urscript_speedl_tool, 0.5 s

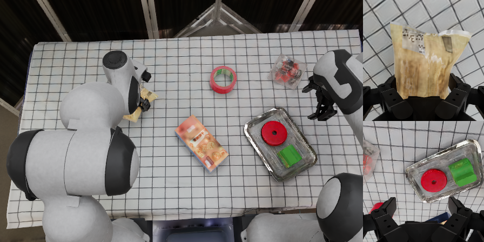R 399 983 387, -30 95 -2, 8 0 -100, 85. L -194 1111 443, 1 100 0, 86 -1 -50, 79. Camera 1180, -1 95 32, 100 2 0

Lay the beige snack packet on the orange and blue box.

speedl(in_tool([0.000, 0.000, 0.000, 0.00, 0.00, 0.00]), a=5) # right
rq_move(1) # right
speedl(in_tool([-0.001, 0.000, -0.012, 0.00, 0.00, 0.00]), a=5) # left
rq_move(18) # left
